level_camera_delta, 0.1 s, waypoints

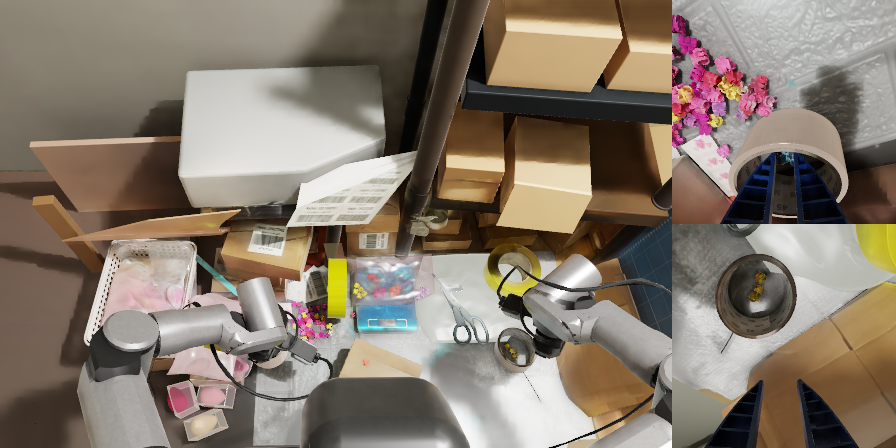R 477 1174 352, 27 96 -1, 52 -13 84, 30. L -126 1275 379, -3 99 10, -39 8 -92, 15. Camera 1307, 2 88 47, 100 -2 0

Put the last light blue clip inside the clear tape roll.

R500501500500500499501 L501500500500501500499
